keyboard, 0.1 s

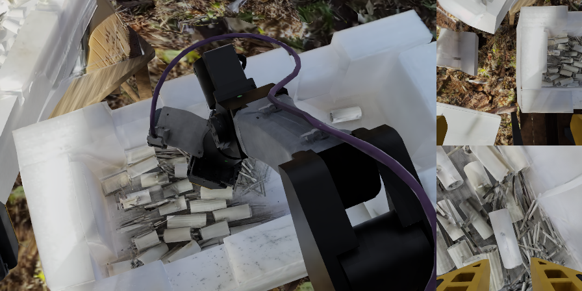R -21 821 354, -31 94 16, 25 -8 96, 28. L -246 509 139, -14 88 45, 94 -2 34, 93. Camera 887, 0 91 42, 100 0 0

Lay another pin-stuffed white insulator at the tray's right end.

R> f2
